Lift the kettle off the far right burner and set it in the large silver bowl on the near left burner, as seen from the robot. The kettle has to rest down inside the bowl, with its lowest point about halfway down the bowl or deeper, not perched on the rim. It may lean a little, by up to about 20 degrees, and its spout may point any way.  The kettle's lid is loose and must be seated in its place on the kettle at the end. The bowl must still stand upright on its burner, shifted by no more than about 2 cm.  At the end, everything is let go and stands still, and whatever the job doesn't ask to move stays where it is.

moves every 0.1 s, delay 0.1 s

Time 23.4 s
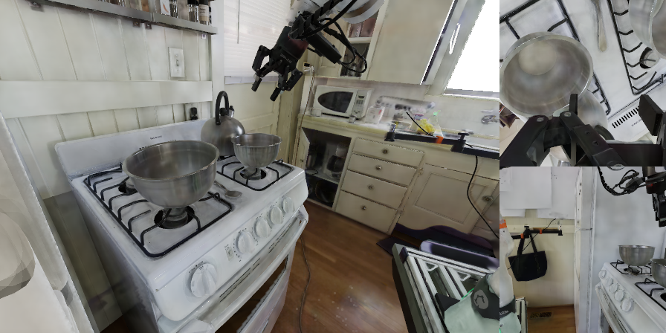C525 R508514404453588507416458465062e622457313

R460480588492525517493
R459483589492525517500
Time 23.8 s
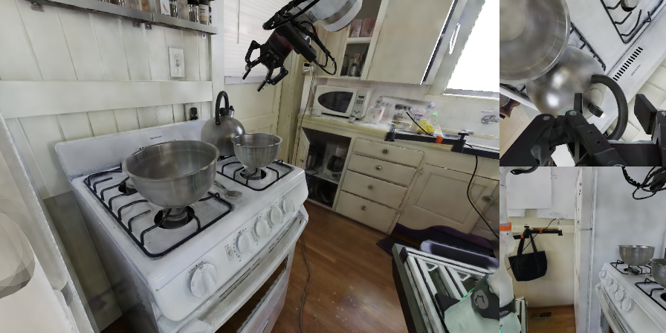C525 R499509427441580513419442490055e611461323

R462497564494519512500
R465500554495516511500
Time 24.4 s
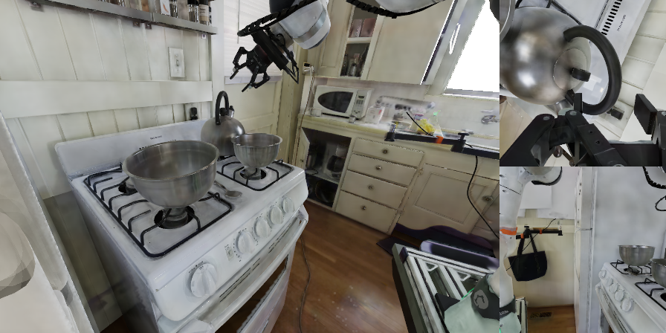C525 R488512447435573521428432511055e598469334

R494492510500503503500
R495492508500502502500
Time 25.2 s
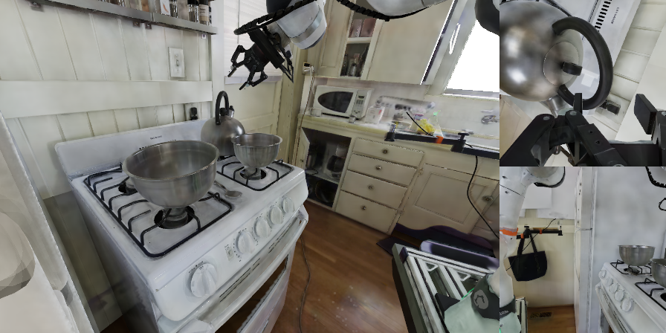C525 R486510450434571523430430513055e596470336

hold
hold
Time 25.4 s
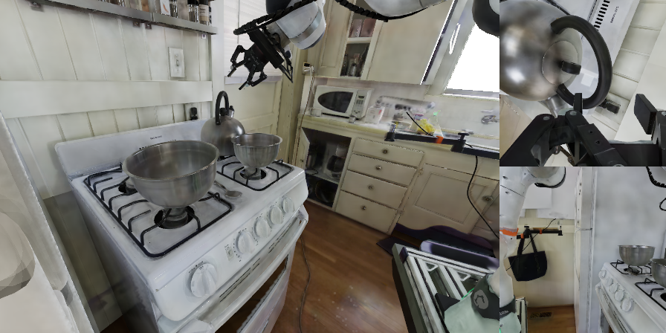C525 R485510450433571523430430513055e596471336

hold
R501500498
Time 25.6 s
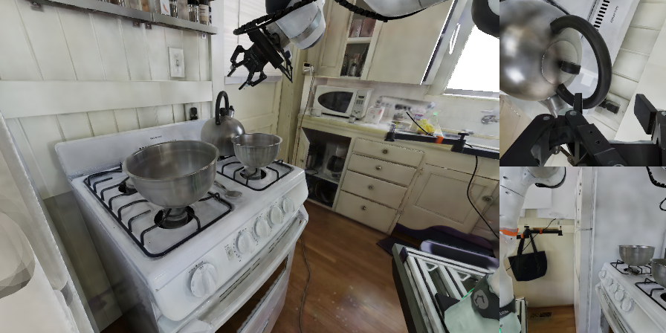C525 R485510450433571523430430513055e596471337

R501500498
R501500498
R501500498
R501500498
R501500498
R501500498
R501500498
R501500498
R501500498
R501500498
R501500498
R495505500
R489509501
R480517503
R472524506
R466529510
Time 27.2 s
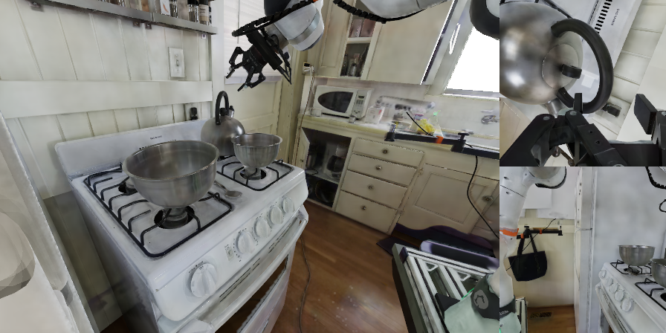C525 R483513449434572521429431513055e594472337

R462530515
R465526517
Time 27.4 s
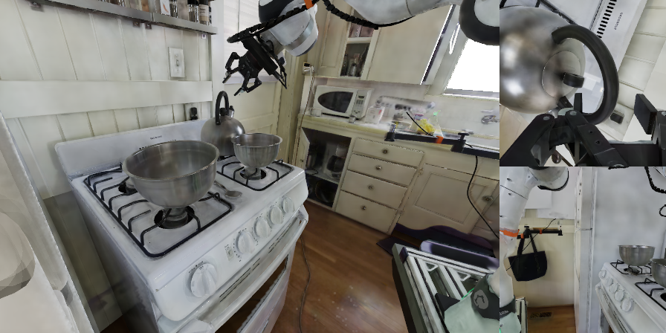C525 R480517449434572521429431513055e592474338

R469521517
R476513515
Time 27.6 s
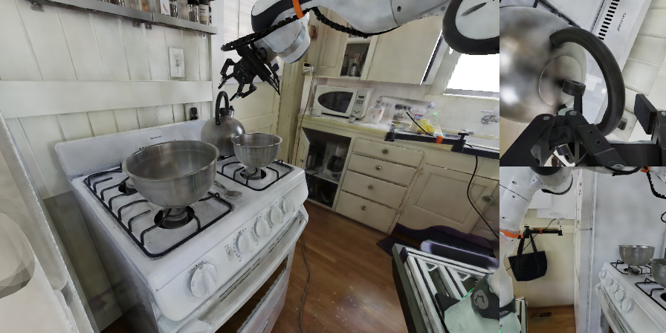C525 R475522450434573521428431513055e589477341

R481507513
R486502511
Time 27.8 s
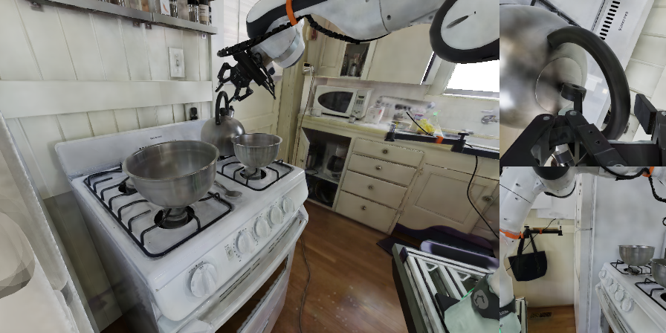C525 R474524451434573521428431513055e587479342

R489499509
R491499508501501502460
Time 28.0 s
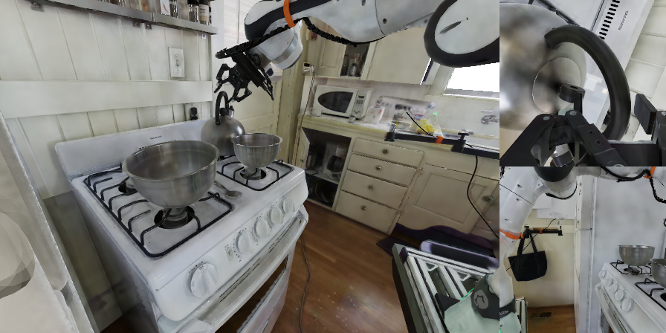C525 R473524452434572521428431513055e587480342

R492499508501501502460
R493501507501501502460
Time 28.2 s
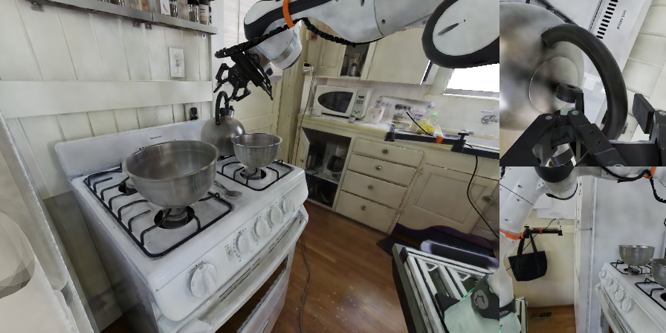C525 R472524452434572521429431513047e586480343

R496501506500501501460
R498501503500500501468
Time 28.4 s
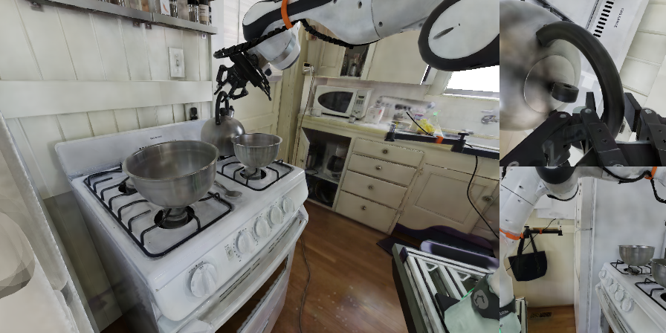C525 R471524453433571522430430513027e585481343

R500500502500500500478
R501500500500500500482
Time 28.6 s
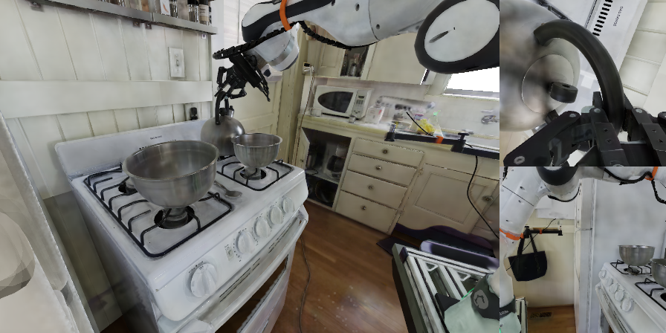C525 R470524454433571522430430513019e585482344

R501500500500500500482
R501500500500499500482
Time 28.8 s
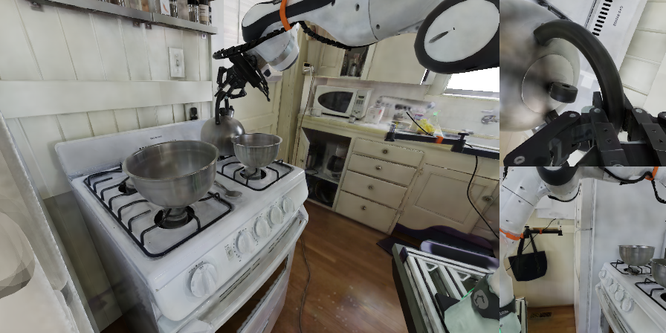C525 R470524454433571522430430514019e585482344

hold
hold
hold
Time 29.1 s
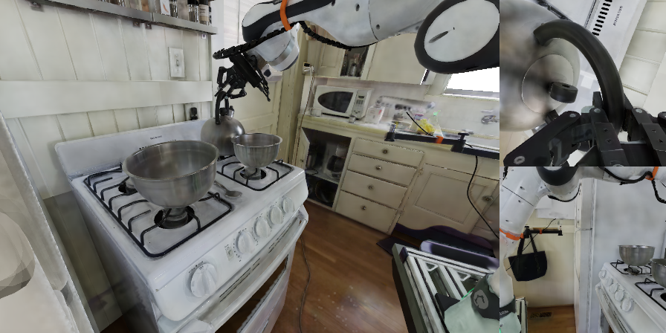C525 R470524454433571522430430514019e585482344

hold
R501495499
R501489499
R501474499
R501458498
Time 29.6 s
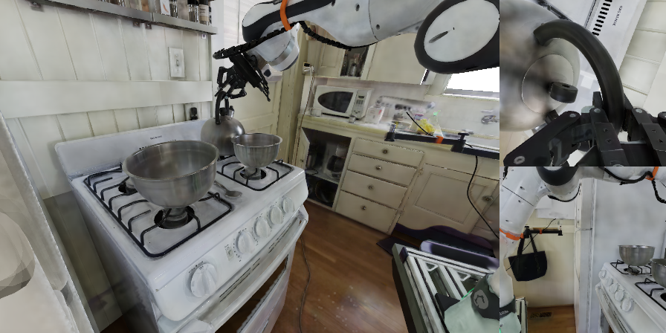C525 R470524454433571522430430514019e585482344

R500444496
R500435494
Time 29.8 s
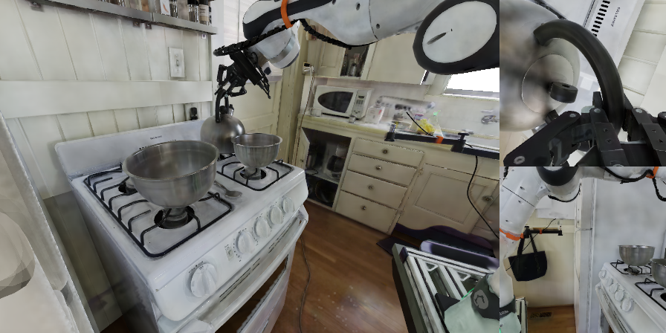C525 R470519454432571521430430513019e585482345

R500441492
R501451491
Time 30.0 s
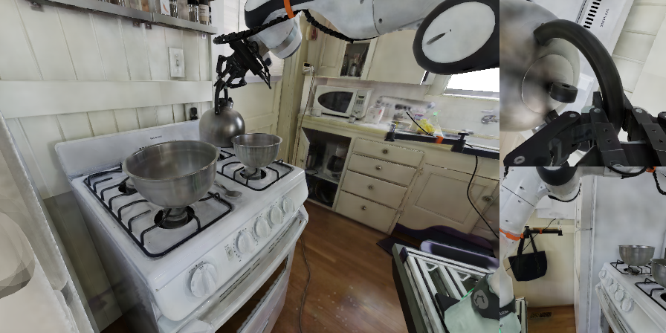C525 R469511453432570521431429512019e586482345

R502467493
R503478495
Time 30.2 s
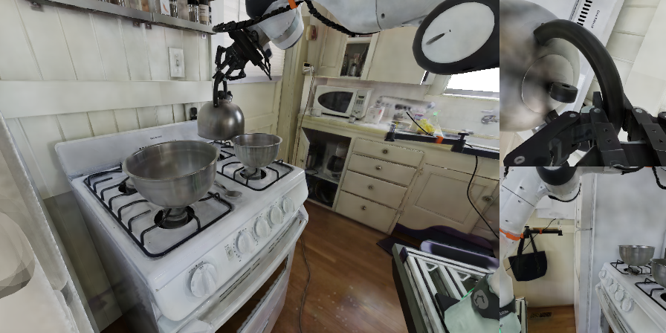C525 R469507452432570521431429512019e586482345

R504485497
R505487498
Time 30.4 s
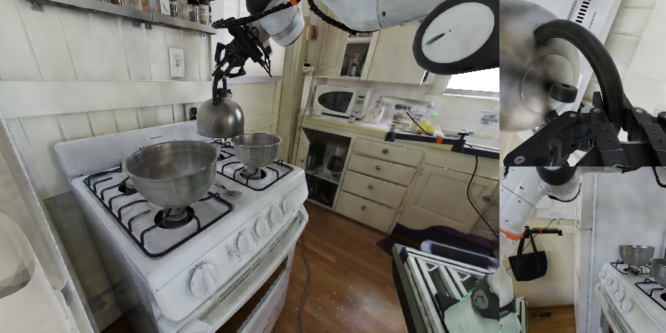C525 R469506452432570520431429512019e586482345

R505487498
R504486498
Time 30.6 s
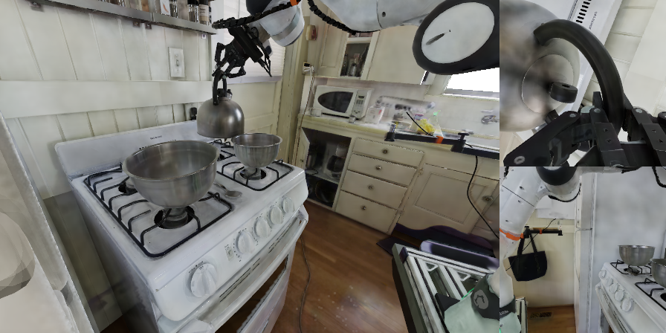C525 R469506452432570521431429512019e586482345

R503487497
R502490496
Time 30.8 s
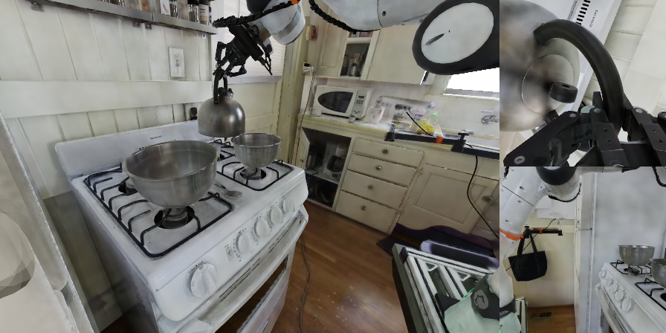C525 R470505452432571521430430513019e586482345

R501495496
R501498497
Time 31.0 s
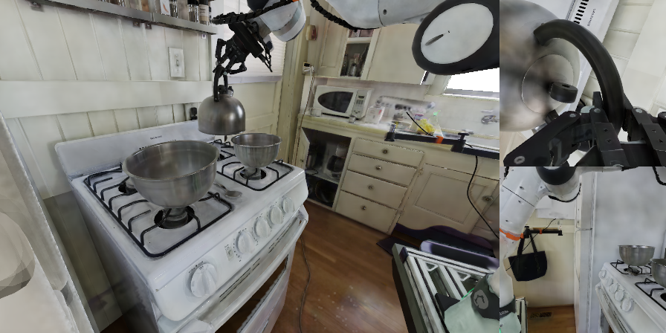C525 R469503452433571522430430513019e586482345

R502500498
R502501499
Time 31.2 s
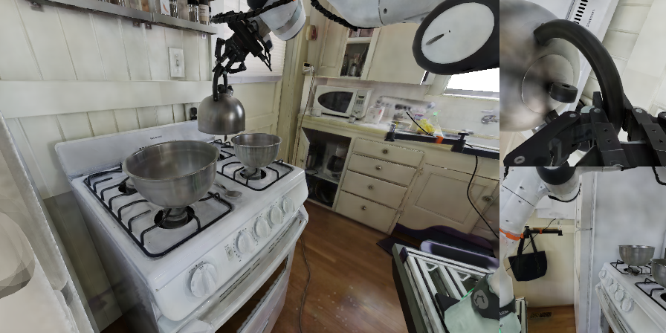C525 R469503452433571522430430513019e585482345

R502501499
R502501499
R502501499
R502501499
R500496493
R499490488
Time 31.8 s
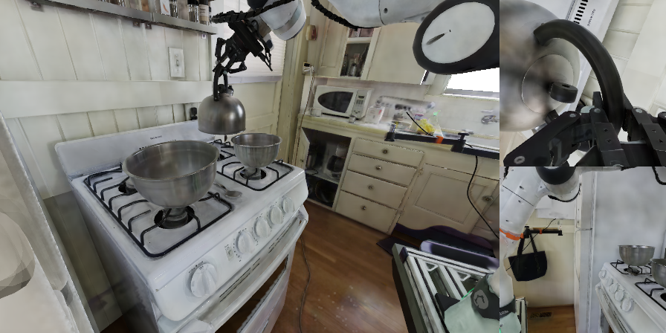C525 R470503452433571522430430513019e586482344

R494482475499498499490
R491476463499496499490
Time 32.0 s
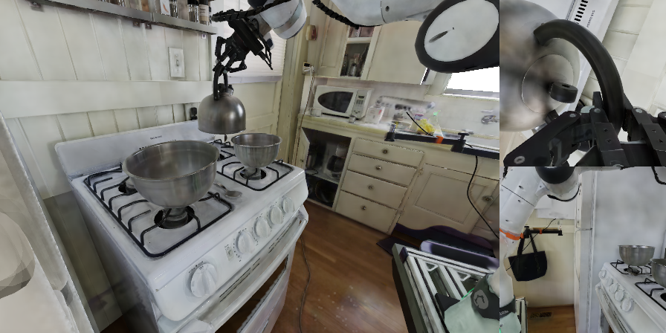C525 R469501449433571522430430512019e586481343

R486473445499493498490
R483472432498491498490
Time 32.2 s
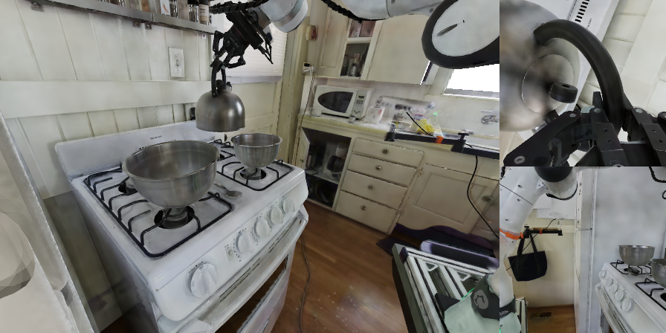C525 R468498445433572520429431511019e586479342

R482476422498489498490
R481481418497488498490
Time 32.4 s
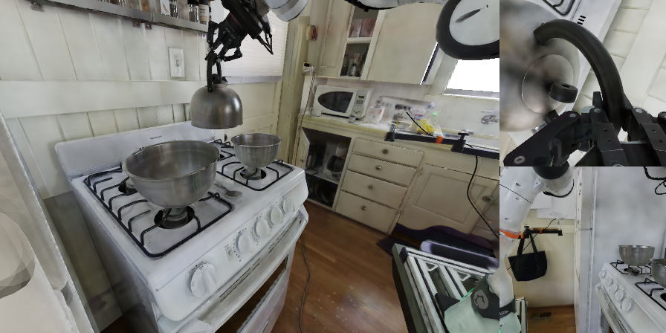C525 R464492432433573515427432507019e587476337

R482487417497488497490
R482492417498488497490
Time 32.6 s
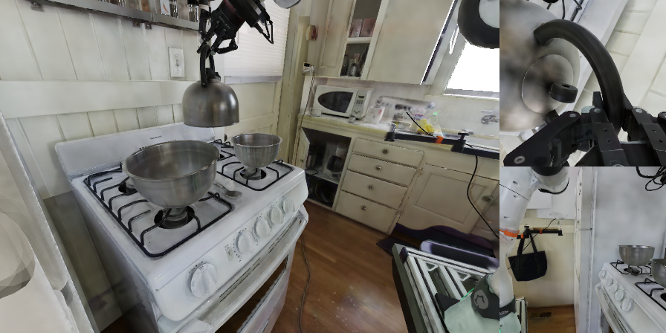C525 R462489422433574511426432504019e588473334

R481496418498488497490
R481498418498488497490
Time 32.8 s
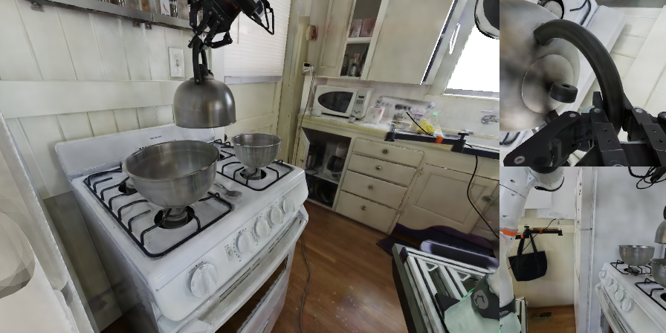C525 R459487410434575506425434500019e590471330

R481501417498488497490
R481502418498488497490
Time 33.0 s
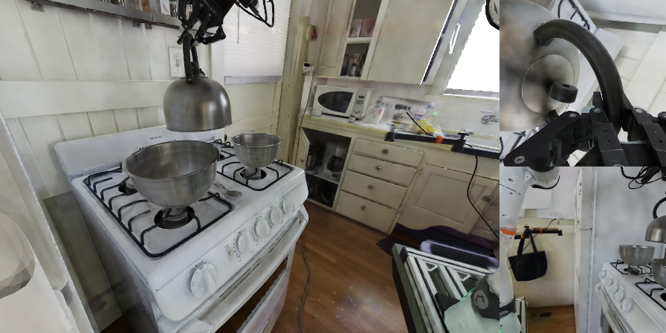C525 R455487397435576501424435496019e591469326

R482504425498489498490
R484505431498490498490
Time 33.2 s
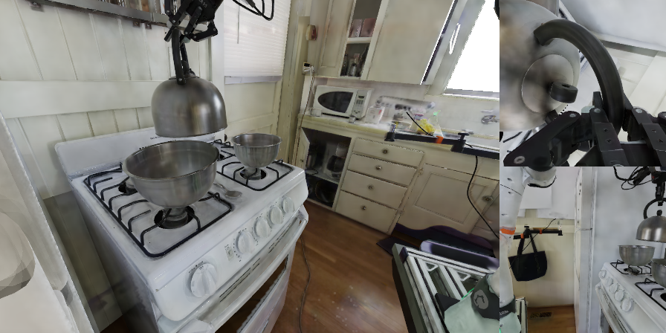C525 R452487384436577496423436491019e592468323

R487505445499492498490
R489505456499494499490
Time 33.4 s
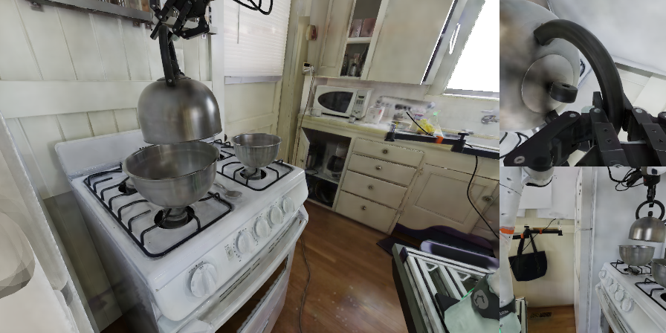C525 R449488371438578491423437487019e592467320

R492504470500496499490
R494503479
